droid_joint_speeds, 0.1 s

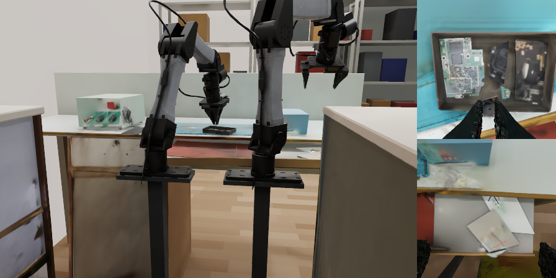R joints -45 88 94 -76 -21 -43, 275 -340 255, 48 2 -88, 2 -100 -2, 94. L joints -16 115 94 -55 0 1, 424 29 99, 23 -7 -97, -30 -95 0, 13. Camera -828 -113 300, 97 13 -21, 14 -99 0

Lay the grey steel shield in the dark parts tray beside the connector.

[0.00, 0.00, 0.00, 0.00, 0.00, 0.00, 0.00, -0.02, 0.17, -0.01, 0.05, -0.04, -0.01, 0.90]
